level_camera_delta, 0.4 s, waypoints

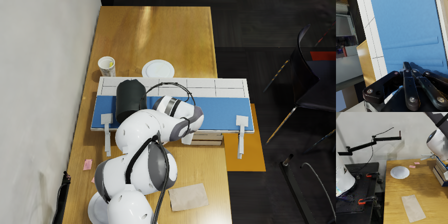R 59 1180 783, 31 63 71, -24 78 -58, 0. Camera 1369, 0 83 56, 100 0 0

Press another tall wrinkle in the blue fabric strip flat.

R418488459516489495501
